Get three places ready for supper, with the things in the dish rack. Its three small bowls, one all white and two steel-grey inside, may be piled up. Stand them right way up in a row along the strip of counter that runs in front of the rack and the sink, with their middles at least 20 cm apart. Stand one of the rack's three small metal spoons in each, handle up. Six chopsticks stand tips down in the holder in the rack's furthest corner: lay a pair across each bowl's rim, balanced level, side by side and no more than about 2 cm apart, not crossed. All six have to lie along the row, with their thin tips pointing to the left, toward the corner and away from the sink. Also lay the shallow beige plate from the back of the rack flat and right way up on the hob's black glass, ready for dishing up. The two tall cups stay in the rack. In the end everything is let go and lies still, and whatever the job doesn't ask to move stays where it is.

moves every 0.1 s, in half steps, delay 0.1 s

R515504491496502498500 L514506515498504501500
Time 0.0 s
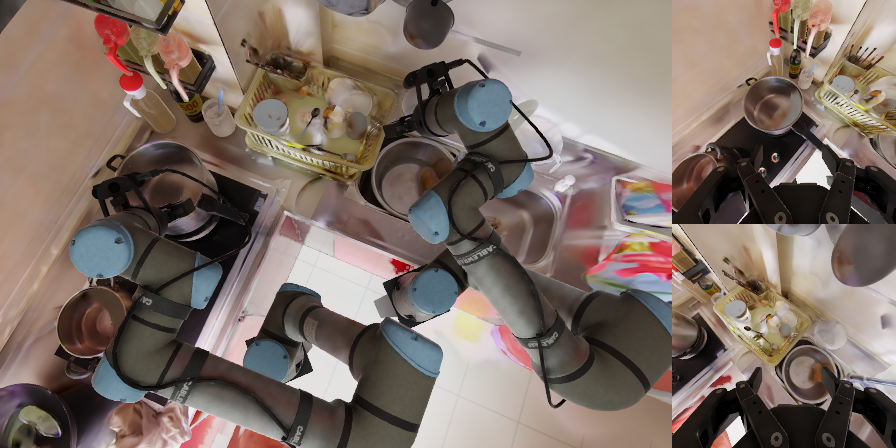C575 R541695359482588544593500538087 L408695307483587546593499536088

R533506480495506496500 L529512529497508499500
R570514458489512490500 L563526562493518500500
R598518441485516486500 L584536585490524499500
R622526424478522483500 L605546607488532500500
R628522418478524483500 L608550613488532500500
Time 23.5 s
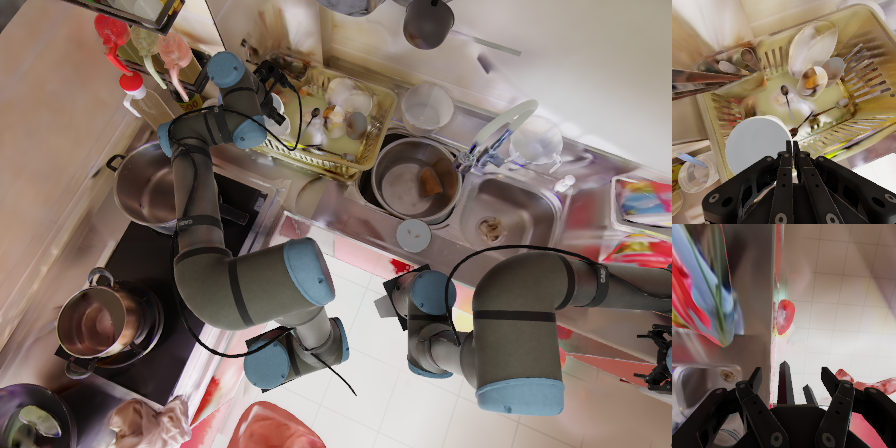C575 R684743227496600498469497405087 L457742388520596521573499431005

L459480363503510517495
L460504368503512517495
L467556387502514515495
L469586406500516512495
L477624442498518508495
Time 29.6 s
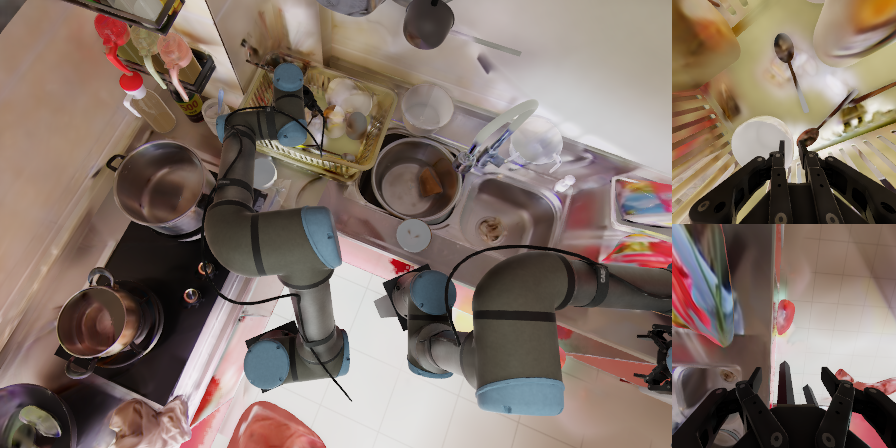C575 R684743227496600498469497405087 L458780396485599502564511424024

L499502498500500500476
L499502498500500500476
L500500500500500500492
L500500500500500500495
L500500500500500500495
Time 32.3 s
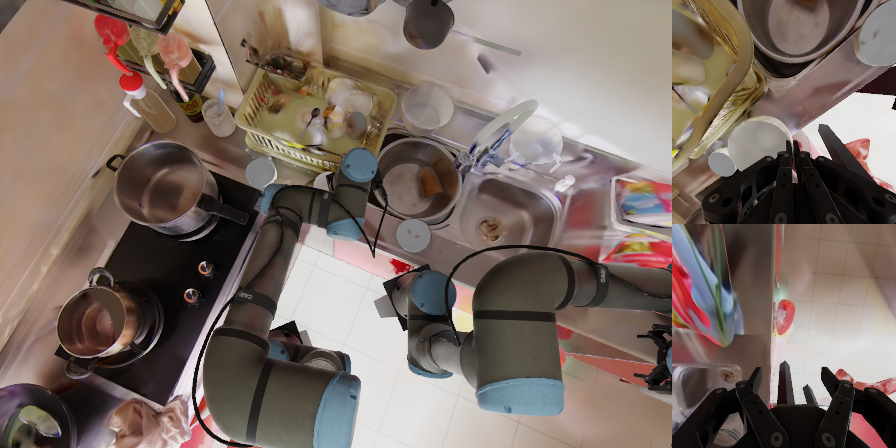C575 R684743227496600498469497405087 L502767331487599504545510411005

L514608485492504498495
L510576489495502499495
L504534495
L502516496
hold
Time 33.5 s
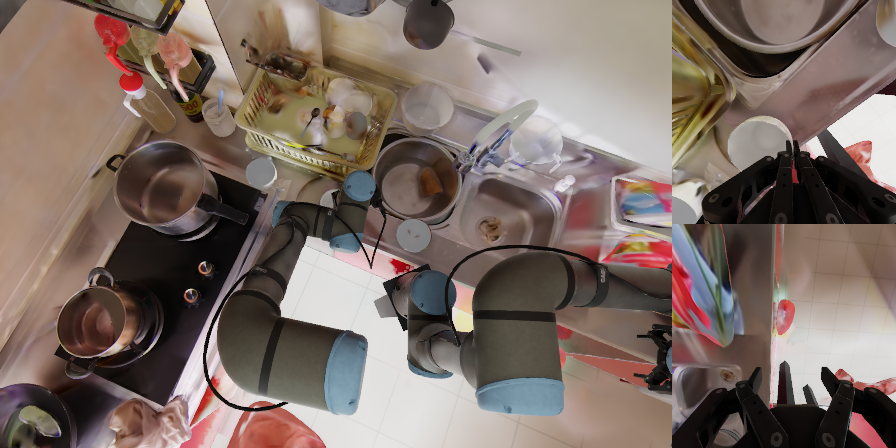C575 R684743227496600498469497405087 L504788328489599503543507410005

L500520500
L500512500
L500506500
L500502500502500499519
L500500500502500499519
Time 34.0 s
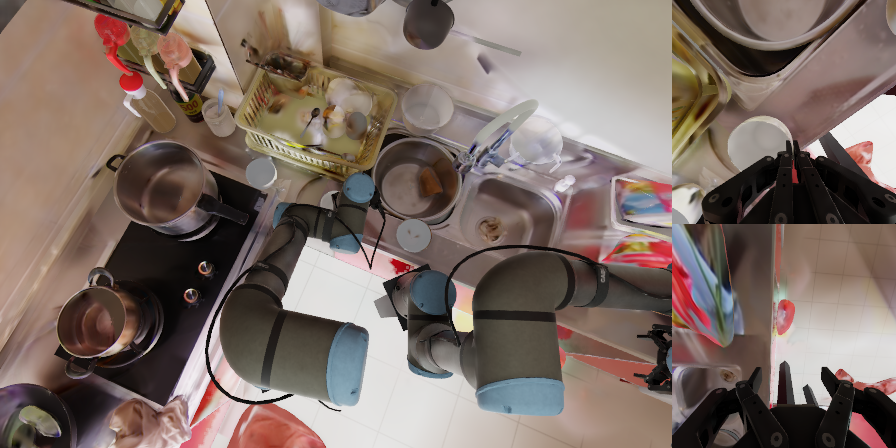C575 R684743227496600498469497405087 L504791328489599503543507410005

L499500498500500500519
L498498501500500500509
hold
hold
hold
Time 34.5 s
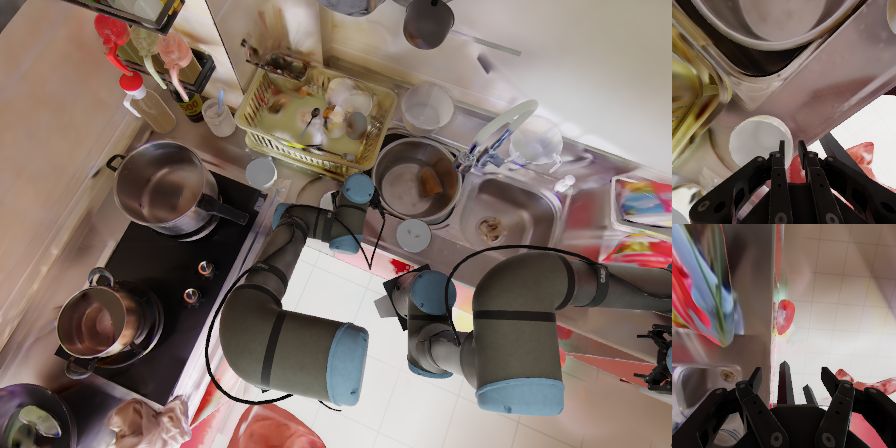C575 R684743227496600498469497405087 L504791328489599503543508410024

hold
L502482499
L503462498
L501432513502498499500
L497416525503496501500
L483394557505490501500
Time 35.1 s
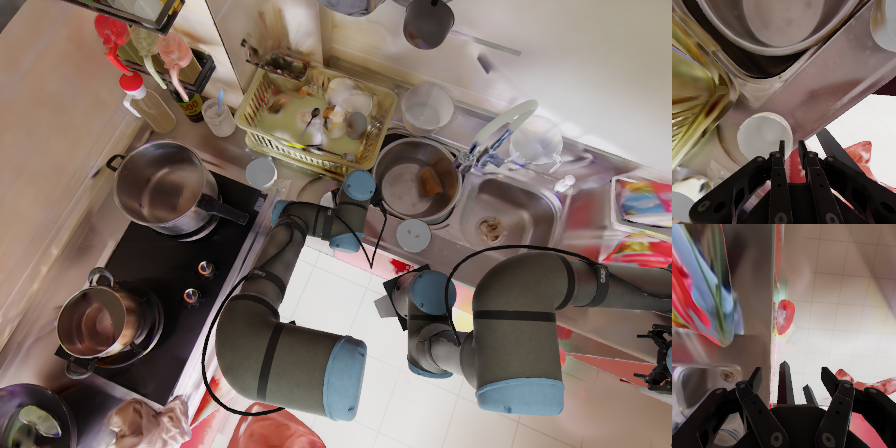C575 R684743227496600498469497405087 L504783329489599503543508410024

L474384577507486500500
L465378596509484499500
L462384600509484499500
L457394610505480501500
L452406618504478502500
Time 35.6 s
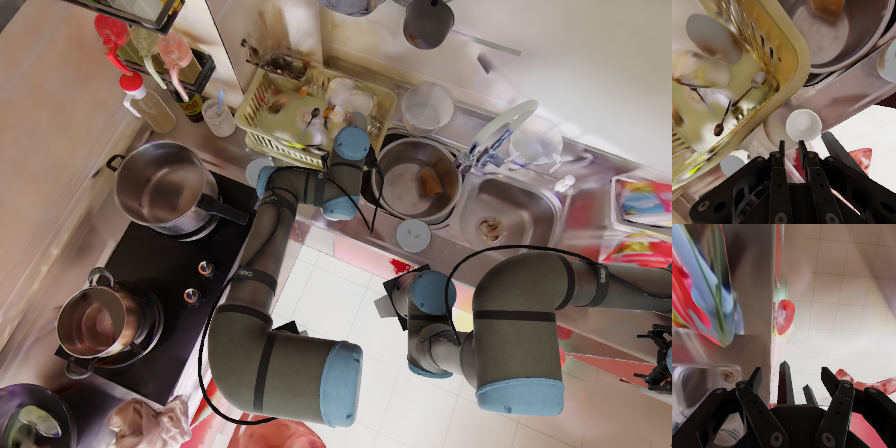C575 R684743227496600498469497405087 L497754351488599508554513417024

L449440620500476500495
L447470621497476499495
L445524622496474498494
L445556626498474497500
L448592618499474494500
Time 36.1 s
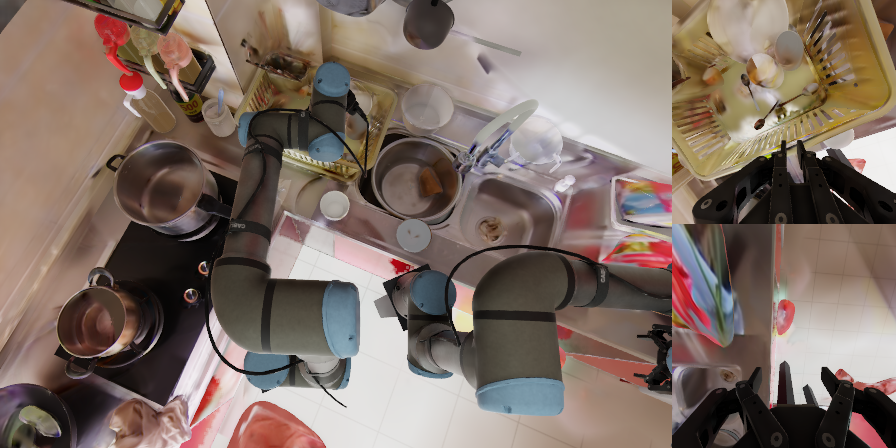C575 R684743227496600498469497405087 L485750379488599505569512429018

L452602613500476493500
L459610599502478492500
L464608592503480493500
L474584565501484495500
L482562544501490497500
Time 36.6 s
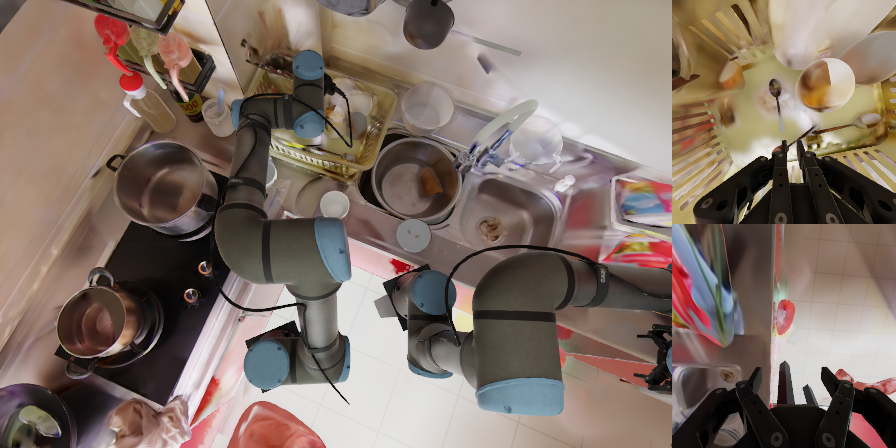C575 R684743227496600498469497405087 L476773401492600504581509442018

L491528520
L496514509
hold
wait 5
L498516501
L498532501
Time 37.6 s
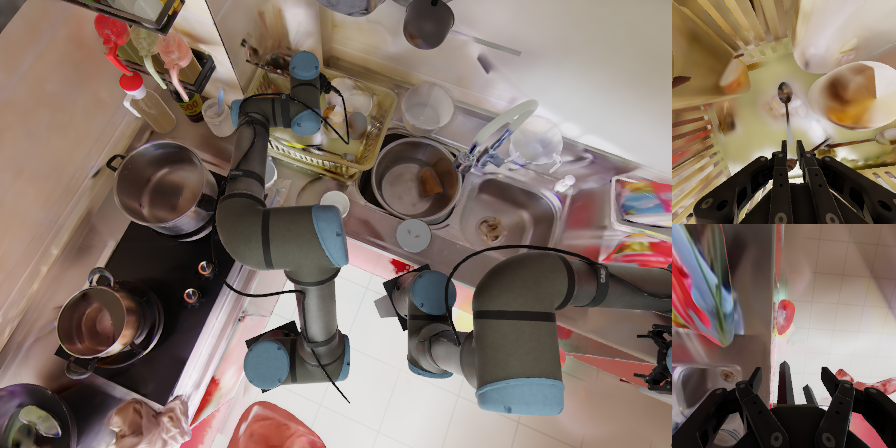C575 R684743227496600498469497405087 L475777404493600505582509444018

L496544500
L496542500
L496536500
L498532501
L499522498
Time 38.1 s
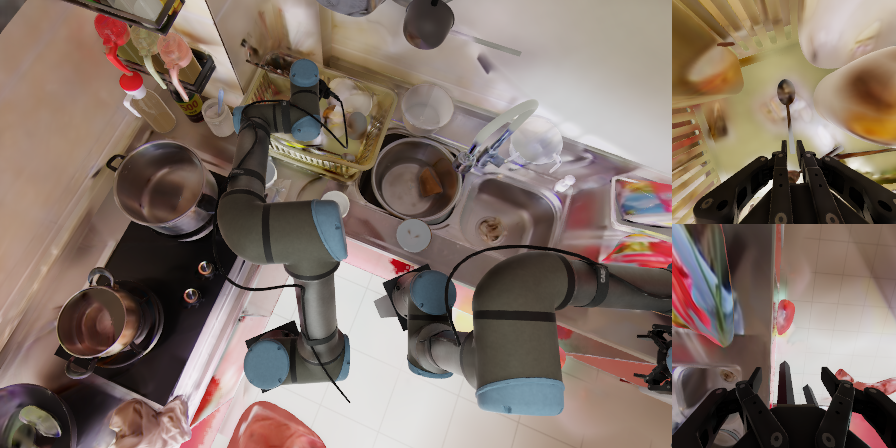C575 R684743227496600498469497405087 L474786404493600505582509444018

L499514498
L501508497
L500508500
L501506497
L501504497
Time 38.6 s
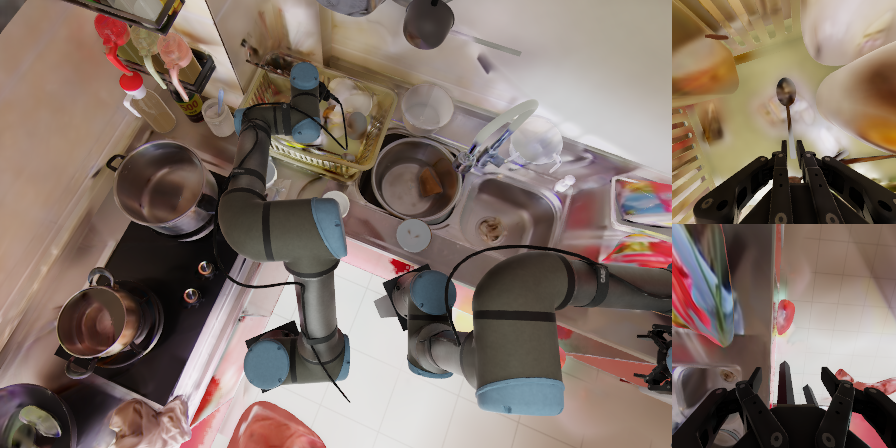C575 R684743227496600498469497405087 L474788404493600505582509444018

L501502497
L501502497
L501502497
L501502497
L501502497
L501502497
L501502497
L501502497
L501502497
L501502497
L501502497
L501504497
L501504497
L501504497
L501504497
L501504497500500500482
L501504497500500500482
L500504496499500498482
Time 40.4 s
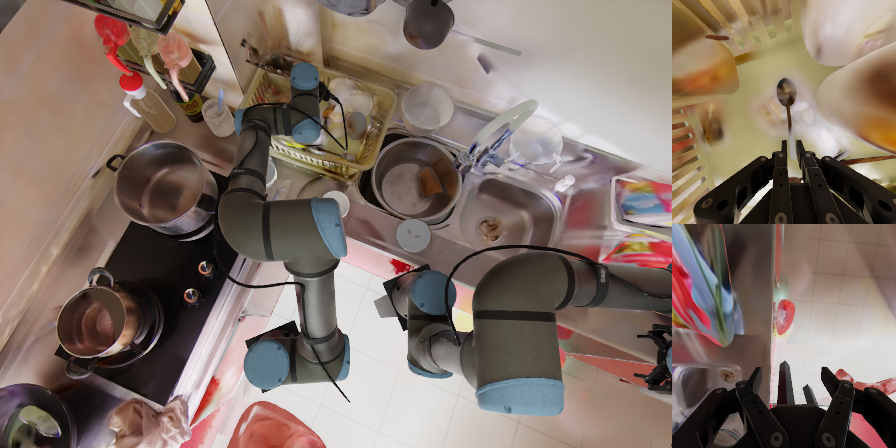C575 R684743227496600498469497405087 L474788404493600505582509444009

L501498495499500498491
L501498497500500500492
L501498497498500501492
hold
hold
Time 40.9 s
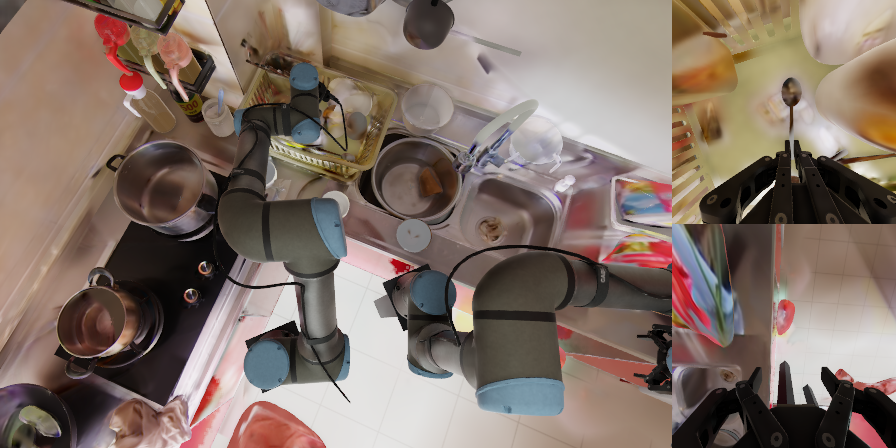C575 R684743227496600498469497405087 L474787404493600504582508444009

hold
hold
L503480498
L503462498
L504426488
L505406478501498502492
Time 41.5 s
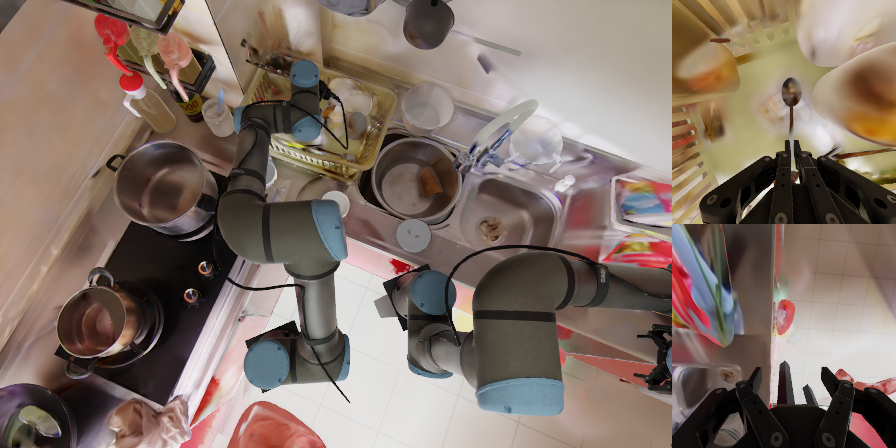C575 R684743227496600498469497405087 L474782403493600504582508444009

L507382454499496503492
L508372439500494504492
L509370418498496504492
L512378408498498504492
L518394394495500503492
